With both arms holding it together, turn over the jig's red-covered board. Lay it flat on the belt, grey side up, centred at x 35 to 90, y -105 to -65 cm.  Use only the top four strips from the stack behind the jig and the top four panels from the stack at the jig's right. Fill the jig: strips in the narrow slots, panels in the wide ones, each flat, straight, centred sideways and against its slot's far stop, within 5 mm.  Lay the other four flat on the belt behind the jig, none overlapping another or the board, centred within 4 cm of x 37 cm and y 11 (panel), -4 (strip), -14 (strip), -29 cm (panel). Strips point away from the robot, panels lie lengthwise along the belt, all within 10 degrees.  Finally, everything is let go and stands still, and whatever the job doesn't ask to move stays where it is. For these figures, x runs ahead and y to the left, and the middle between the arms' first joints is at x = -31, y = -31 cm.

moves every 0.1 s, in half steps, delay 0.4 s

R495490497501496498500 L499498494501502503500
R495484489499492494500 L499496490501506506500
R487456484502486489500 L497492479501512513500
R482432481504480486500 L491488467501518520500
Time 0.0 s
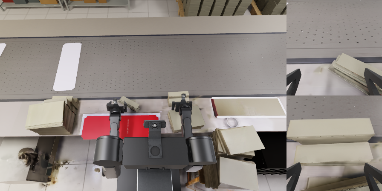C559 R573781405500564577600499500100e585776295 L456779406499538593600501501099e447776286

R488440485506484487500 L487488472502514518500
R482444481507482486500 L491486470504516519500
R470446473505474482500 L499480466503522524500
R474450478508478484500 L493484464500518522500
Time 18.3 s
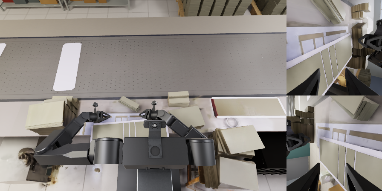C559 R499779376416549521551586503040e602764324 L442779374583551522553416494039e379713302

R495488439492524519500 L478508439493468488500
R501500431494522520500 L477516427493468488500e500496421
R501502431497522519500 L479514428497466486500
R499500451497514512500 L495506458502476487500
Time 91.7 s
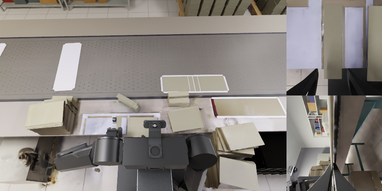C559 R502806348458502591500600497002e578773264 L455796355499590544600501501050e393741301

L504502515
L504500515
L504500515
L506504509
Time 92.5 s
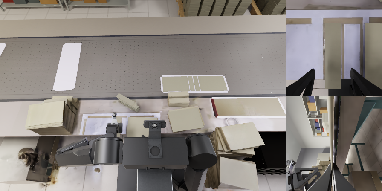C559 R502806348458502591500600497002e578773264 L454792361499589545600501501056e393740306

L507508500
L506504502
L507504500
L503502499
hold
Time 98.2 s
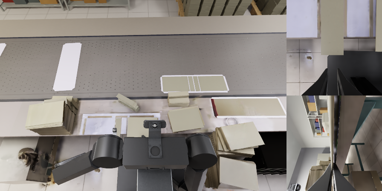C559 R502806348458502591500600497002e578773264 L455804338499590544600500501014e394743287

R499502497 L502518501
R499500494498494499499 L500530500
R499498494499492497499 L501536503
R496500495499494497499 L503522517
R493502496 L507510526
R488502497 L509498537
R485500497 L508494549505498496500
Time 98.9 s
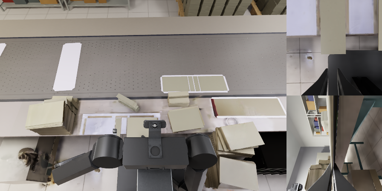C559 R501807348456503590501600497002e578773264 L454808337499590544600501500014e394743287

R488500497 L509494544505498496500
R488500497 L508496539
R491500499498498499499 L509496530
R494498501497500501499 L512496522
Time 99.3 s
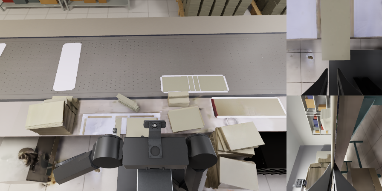C559 R500807348455504589501600496002e579773264 L454810340499590543600502500014e394744288

R496496507 L511496505
R495496511 L512494493
R496496514 L513476492
R497496519 L514460490
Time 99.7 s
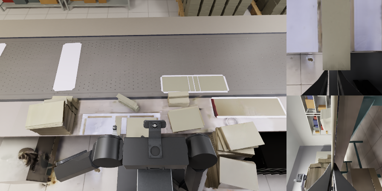C559 R500807348455504589501600496002e579773264 L453810344498590543600502500014e395744290

R497494519 L515442527505502496515
R497492519 L507440551504502498515
R496492514 L504448563508500498509
R497492512 L503460560508502498524e501500527
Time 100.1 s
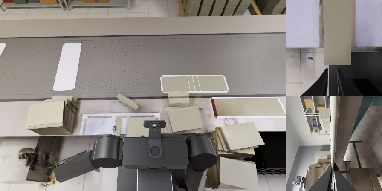C559 R500807348455505589502600495002e579773264 L454808342498590543600502502014e394744290

R497494512 L505474547506502499523e504504519
R497494512 L499472555507498500514
R496494509 L502474554507498500500
R496494507 L502478547507498500500
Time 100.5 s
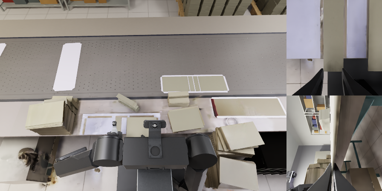C559 R500807349454505589502600495002e579773265 L455800348499591542600500501033e394743295

R496494507 L502486537506498499500
R496494507 L504486534506498499500
R496494507 L503486531506498499505
R496496507 L507488529506500499505
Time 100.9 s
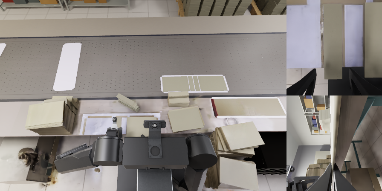C559 R500807350454505589502600495002e579773265 L455797354500591542600501500051e393742299

R497496505 L507488529
R497496505 L507488529
R497496505 L509490523
R497496505 L509494516
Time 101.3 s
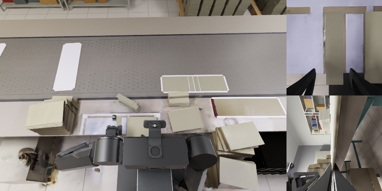C559 R500807350454505589502600495002e579773265 L454795357499591542600501500053e393742301

R497496505 L510496514
R497496505 L510496514
R497496505 L510494514
R497496505 L510494514
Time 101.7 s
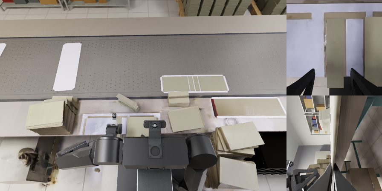C559 R500807350454505589502600495002e579773265 L454794359498590543600502500055e393741303

R497496505 L508494510
R497496505 L503496507
R497496505 L501498506
R497496505 L499498504
R497496505
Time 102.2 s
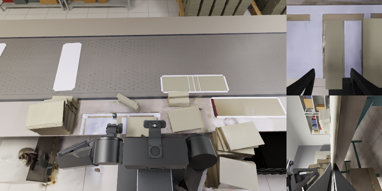C559 R500807350454506589502600495002e579773265 L454794360499590543600501500055e394742303

R497496505
R497496505
R497496505
R498498503 L508494513
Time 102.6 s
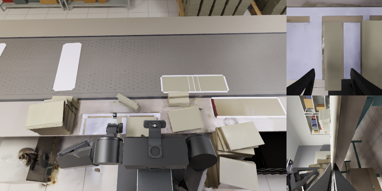C559 R500807350454506589502600495002e579773265 L455794361499590544600501501055e394742304

L518488527498500499500
R499498502500500500523 L533478548498500499485
R499498502500500500523 L542478552496500499485
R500498500502500501518 L544478556497502498492
R504498498 L543480555497502498489
R505500496 L539482553494502501489
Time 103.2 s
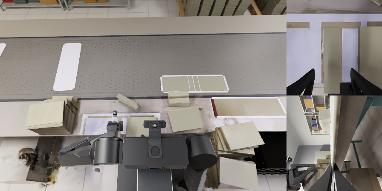C559 R500807350454506589502600495004e579773265 L456791365499590543600501501052e396743308

R505500496 L541478557496502502493
R505502496 L529486539
R505502496 L528492538499504502491e517474564
R503502495 L532500538493510503491e519466573
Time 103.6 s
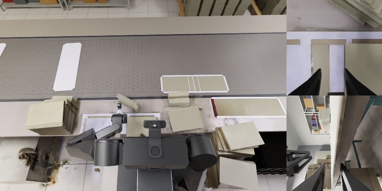C559 R500807350454506589502600495024e578773266 L464786376500592540600500501032e402745321

R504502493 L531490547497512505495
R508502484 L531498550497518505495
R514500476 L538524537488532507495
R518488466489500498500 L536528543490534508493e520470549
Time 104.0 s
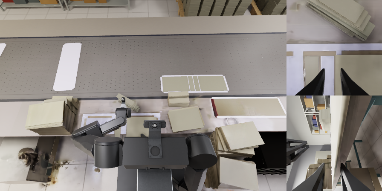C559 R500807350454505589502600495024e578773266 L471783384501593538600500499021e407743333

R522472464482500498500 L532520553494534508500e518460556
R518430481482502502500 L527518549495534511495
R512410501481502499500 L528526541492530509500
R511412509490502501500 L519524525493520507500
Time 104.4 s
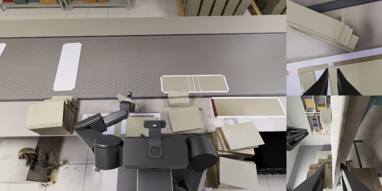C559 R500806349454504589501600495024e578773265 L477782393504593535599502483013e411739342

R515410513496504499500 L512524518494512506496
R520420509491502492500 L514528512495514504500
R522406510492502490500 L518536509495514504500e519488522
R534404521495504489500e482494481 L513538502493508503500e517492518
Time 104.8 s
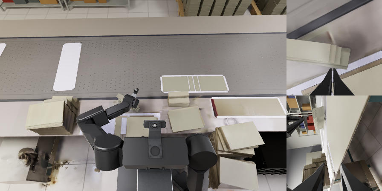C559 R502799344454523586506597477024e581769255 L485785404508595531591506458002e415733352

R544410527496504492500e482498491 L503536499498504503500
R543426526496506495500 L502534494
R554444531498504496492 L502530487
R566464535495502497492 L504528483494502501500
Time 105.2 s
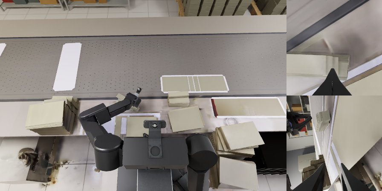C559 R505788345456536582514593467024e581767252 L488789407509595529586507450000e418731355

R581468545496504495495 L504524483494502501500
R583472541497502493495 L502520487
R583476539497500493495 L503518485
R583478539497500491500 L504518483
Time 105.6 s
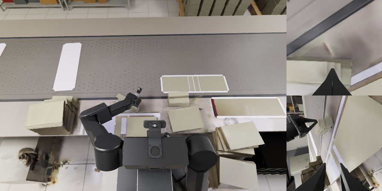C559 R512780347458545579519589460021e580767251 L488792409508595530586508450000e419731356

R558478529502502494500e516504523 L504516483
R555478530501502496500e514504522 L504516483
R564488526493500493500 L503512488
R579480541496502492500 L502506494
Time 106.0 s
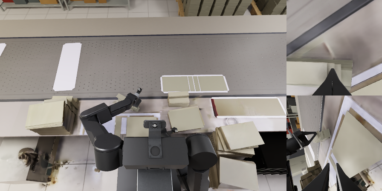C559 R527778354459553575522585452010e585769258 L488793409508595530586508450000e419732356

R558474532503502495500
R556480528502504494490
R560488526494502494490
R580480542497506491500
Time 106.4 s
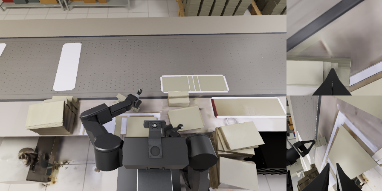C559 R537777358460559571525581447010e589770263 L488794408508596528586508449000e419732356

R557478533502506494500
R550482529501506496500
R556486531495508497500
R579480548497514493500
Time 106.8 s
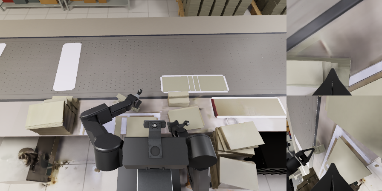C559 R548776363463563568527577443000e594771270 L488795407508596528586508449000e419732356

R556484538501510496500
R555496530496508495500
R564502531491510496500
R581494547493514493500e526492554
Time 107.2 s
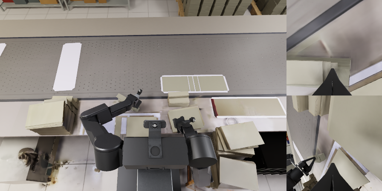C559 R556774367466566567526575439000e598771277 L488795407508596528586508449000e419732356

R558492536497510493500
R553498528496512492500
R549502523492510497500
R555496532495510497500
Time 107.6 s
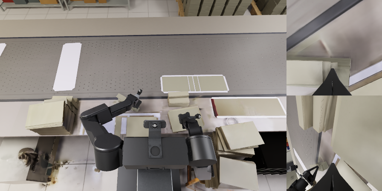C559 R566772373471568567523573436000e602770284 L488795407508596528586508449000e419732356

R550496526496508495500
R539500517495506497500
R532500514495506497500
R527500513497506498500
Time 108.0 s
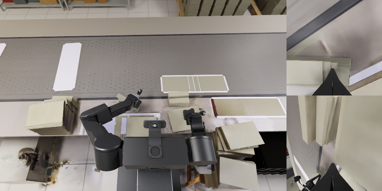C559 R575770379477571567521571432000e604769291 L488795407508596528586508449000e419732356

R527500513
R528500512
R528500512498504496500
R525498512498504496500
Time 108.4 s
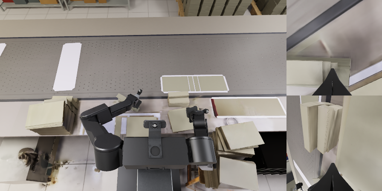C559 R581770382480573566519569430000e607768295 L488795407508596528586508449000e419732356

R522500510
R520500506
R515502503
R512500503
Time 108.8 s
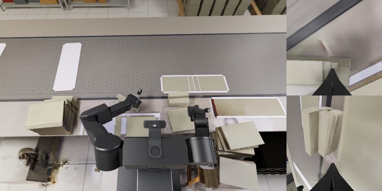C559 R584769384481573566518568429000e609767297 L488795407508596528586508449000e419732356

R512500503
R512500503
R511500502
R506500502
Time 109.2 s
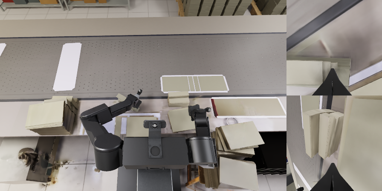C559 R585769385482573565518568429000e610766297 L488795407508596528586508449000e419732356

hold
hold
hold
hold
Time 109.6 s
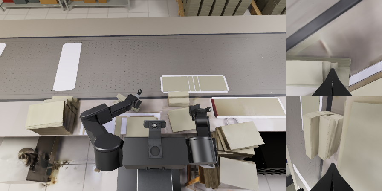C559 R586769385483574565518568429000e610766298 L488795407508596528586508449000e419732356

R496514509500496500500 L500500500500500500514
R491528518500492500500 L500500500500500500509
R483552525497486501500 L500500500500500500520
R474568528497482501500 L500500500500500500512
R477572523494484501500 L500500500500500500508
R481576521493488500500 L500500500500500500516
R482576524494490498500 L500500500500500500515
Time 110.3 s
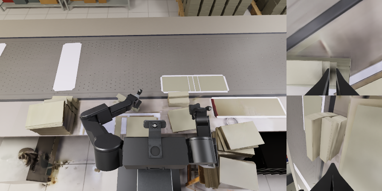C559 R586771389481572567521570431000e611766298 L488795407508596528586508449012e419732356

R488566514493494500500 L500500500500500500523
R491550503494498501500 L500500500500500500516
R493526500 L500500500500500500516
R489518495 L500500500500500500509
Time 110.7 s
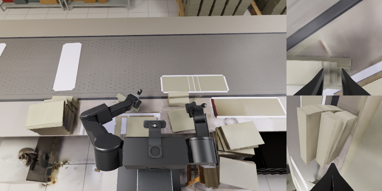C559 R582781396474571566527571435000e611766299 L488795407508596528586508449030e419732356

R487512494 L498500499500500500505
R487510494
R486510496 L497488501500500500493
R486510496 L494476501500502500493
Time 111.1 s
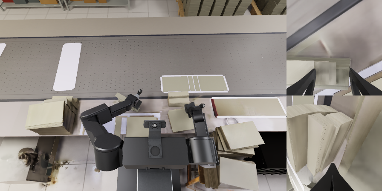C559 R583787398473572564528569434000e611766299 L488795407508596528586508449054e419732356

R486510493 L476468515503514495500
R490506493 L457460531507526490500
R496504495 L418460551509526494500
L404464561509524494500
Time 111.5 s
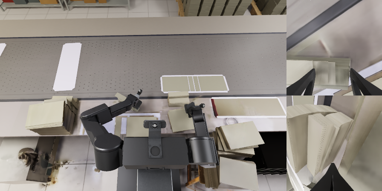C559 R583787398473572564528569434000e611766299 L488795407508596527586507449054e419732356

L408470558507524493505
L409474557507526493505
L412474556507526493505
L413476555506524494500
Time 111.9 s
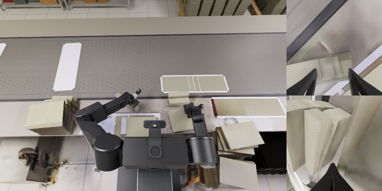C559 R581789398472572563528569433000e610766299 L484791408522595524571501430049e412726354

L424484545505526496500
L435494536504528498500
L442498533504528501500
L453496534504530501500
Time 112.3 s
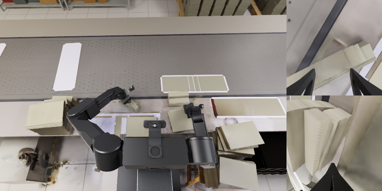C559 R581789398472572563528569433000e610766299 L475788414534592520553498415054e406718353

L469494532504532498500
L473492533502532497500
L468492534502532497500
L465490534502530497500
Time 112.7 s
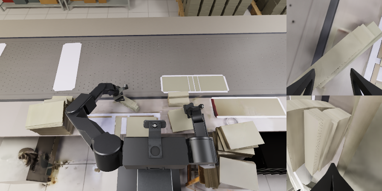C559 R581789398472572563528569433000e610766298 L464786419544589510527497404055e407712357

L472486532503528495500
L478486526504528498500
L482492519503522502500
L482494517502518504500
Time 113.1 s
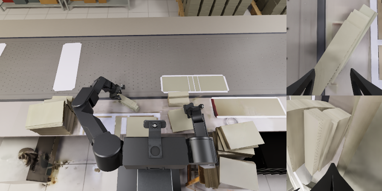C559 R581789398472572563528569433000e610766298 L460787421549587499502498400055e414708364

L481494514502520501500
L479494517503520502500
L481494518505516503500
L484492516503512502500
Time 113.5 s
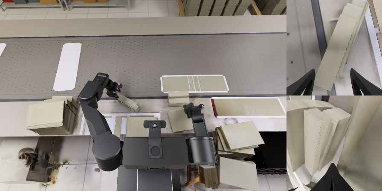C559 R581789398472572563528569433000e610766298 L456786424552585489481499402055e425702372

L484492513503512502500
L487492513504508505500
L492490512
L497488512
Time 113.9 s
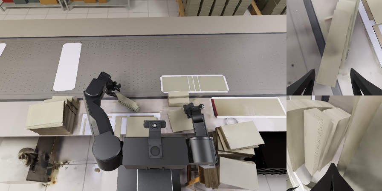C559 R581789398472572563528569433000e610766298 L454786425552584483469499405055e432701376

L498488511
L498488511
L499488509
L498492506
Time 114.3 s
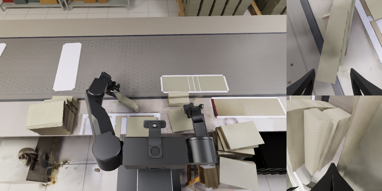C559 R581789398472572563528569433000e610766298 L452787426551584480465499406055e435701377

L502496501
hold
hold
hold
